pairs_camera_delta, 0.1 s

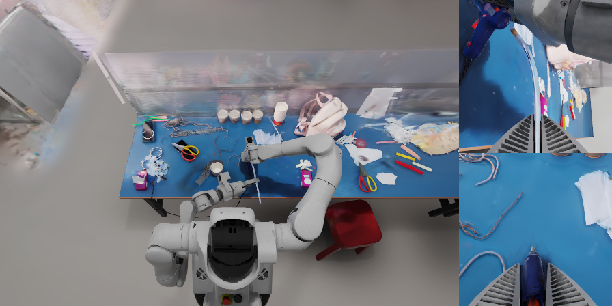R 104 13 1451, -7 3 100, 98 -16 7, 30. L 143 148 1264, 80 -21 56, 41 -49 -77, 6. Camera 1328, -1 -48 -88

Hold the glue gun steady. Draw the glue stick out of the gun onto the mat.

R: rotation rx=+0.0 ry=+0.1 rz=+0.0 grip=-30 | L: position x=-1 y=+3 z=-4 rotation rx=-0.4 ry=-0.3 rz=-0.5 grip=-6
